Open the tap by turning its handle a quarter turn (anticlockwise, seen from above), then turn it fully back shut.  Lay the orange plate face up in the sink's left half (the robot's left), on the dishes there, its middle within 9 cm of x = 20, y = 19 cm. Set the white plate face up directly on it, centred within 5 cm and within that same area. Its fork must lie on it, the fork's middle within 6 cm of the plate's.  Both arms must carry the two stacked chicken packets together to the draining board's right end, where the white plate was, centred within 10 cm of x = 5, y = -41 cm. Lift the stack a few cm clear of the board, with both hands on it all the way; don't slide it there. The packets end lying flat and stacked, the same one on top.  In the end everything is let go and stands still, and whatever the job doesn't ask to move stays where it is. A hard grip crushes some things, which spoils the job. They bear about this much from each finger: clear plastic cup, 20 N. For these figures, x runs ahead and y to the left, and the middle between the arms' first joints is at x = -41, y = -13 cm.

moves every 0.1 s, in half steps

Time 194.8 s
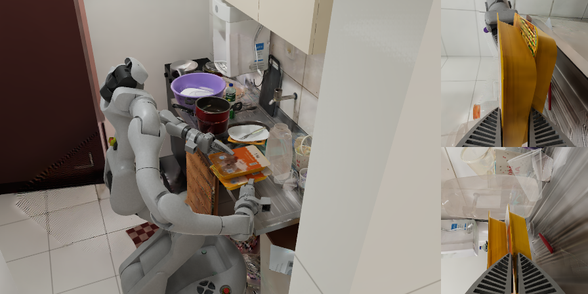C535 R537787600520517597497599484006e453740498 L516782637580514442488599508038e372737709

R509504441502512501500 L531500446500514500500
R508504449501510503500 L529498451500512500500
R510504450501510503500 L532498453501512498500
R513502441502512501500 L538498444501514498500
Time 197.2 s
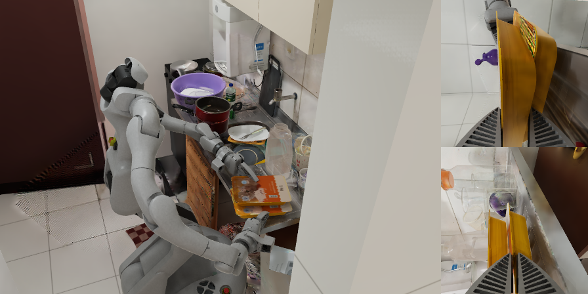C535 R549799561546516587491599487006e448740497 L542794602560515421491599512038e417750699

R501510503 L500508496
R501506503 L500506496
R503502503
hold
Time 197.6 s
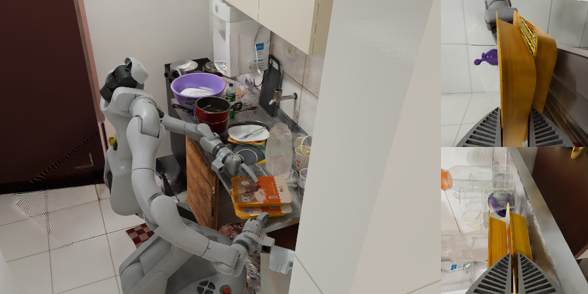C535 R549800561546516587491599487006e448741498 L542795602560515421491599512038e417750699

L500498496
L500498496
L500498496
L500498496
L500498496
L500498496
L500500496
L498500495
L498498495
L498498495
R501502503501500498490 L500500496500502500490
L500502496
R501504503 L498504495
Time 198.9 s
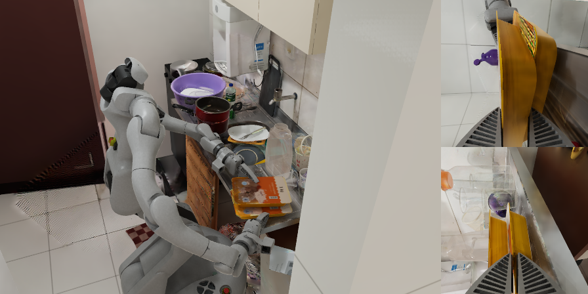C535 R550800561547516587491599487006e448741498 L542795603559515421491599512037e418750699

R501506503 L498506495
R500506500498500499514 L498506495
R500506500 L496506494
R499506502498500499508 L496504494500502500514
